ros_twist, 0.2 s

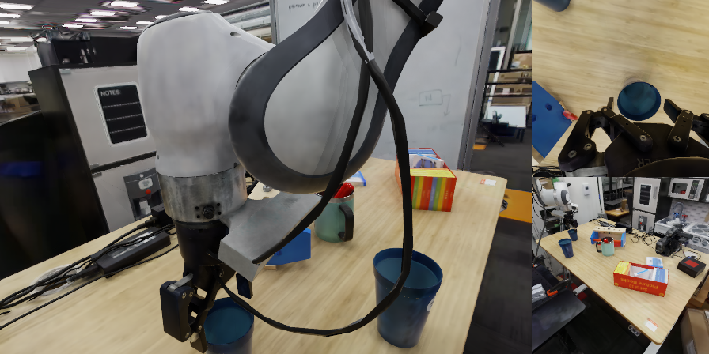R 546 393 81, 0 0 -100, -14 99 0, 89. Camera 310 562 386, 61 -70 -36, -77 -64 -6

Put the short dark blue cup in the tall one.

twist: {linear: {x: 0.004, y: 0.003, z: -0.005}, angular: {x: 0.01, y: -0.01, z: 0.00}}
gripper: {position: 0.049}
